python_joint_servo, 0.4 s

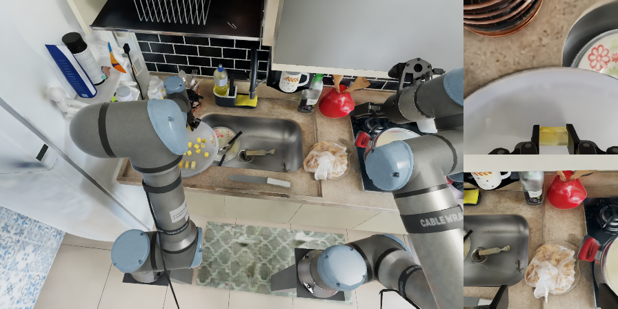R joints -72 -53 -112 -76 81 17, 377 -363 431, 50 1 -87, -1 -100 -2, 88. L joints -81 -114 -112 -38 87 22, 591 255 25, 11 -3 -99, -23 -97 0, 30. Camera -99 10 970, 51 3 -86, 7 -100 1
right.servo_j([-1.251, -0.930, -1.949, -1.333, 1.420, 0.291])
right.gripper.move(0.088)
left.servo_j([-1.409, -1.989, -1.950, -0.668, 1.525, 0.390])
left.gripper.move(0.030)

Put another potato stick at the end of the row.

left.servo_j([-1.396, -1.847, -2.045, -0.733, 1.562, -0.039])
left.gripper.move(0.000)
